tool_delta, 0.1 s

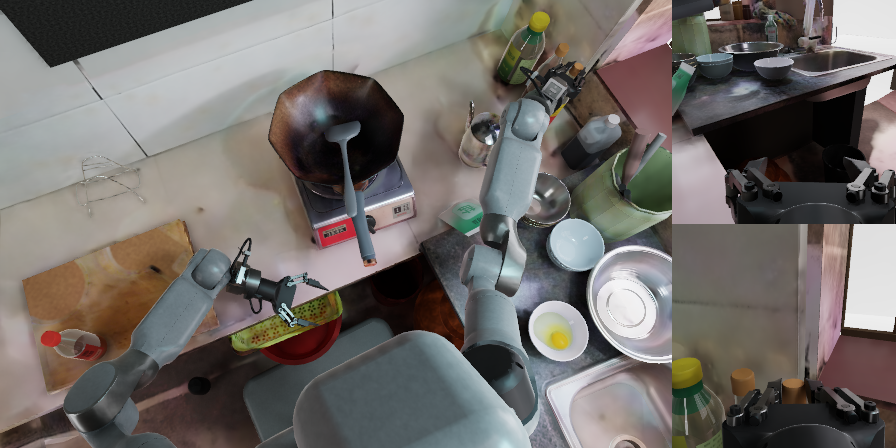R 620 1060 804, 64 29 71, 74 0 -67, 27. L -33 1204 213, 90 38 -21, -23 1 -97, 87. Camera 1312, 0 94 33, 100 0 0

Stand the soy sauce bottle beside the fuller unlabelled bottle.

R502501504500500500473 L500500500500500500502
